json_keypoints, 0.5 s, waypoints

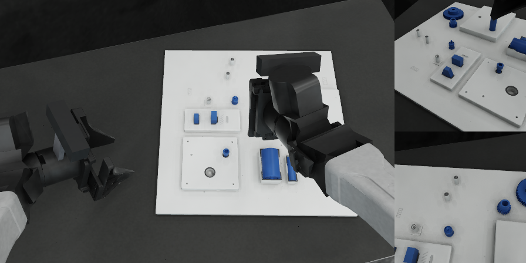R 473 -198 105, 78 -4 -63, -12 -99 -10, 36. L 471 76 90, 25 -88 -41, -96 -28 1, 73. Camera 169 6 763, 42 -11 -90, -27 -96 -1
{"right": {"points": [380.1, -193.3, 180.3, 476.8, -170.0, 107.6, 469.9, -225.1, 102.2]}, "left": {"points": [441.0, 181.0, 139.2, 426.4, 62.8, 90.3, 516.0, 88.8, 89.6]}}

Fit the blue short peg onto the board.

{"right": {"points": [353.3, -245.9, 193.3, 438.5, -223.1, 107.3, 435.1, -278.2, 107.1]}, "left": {"points": [441.0, 181.1, 139.2, 426.4, 62.9, 90.3, 516.0, 88.9, 89.6]}}
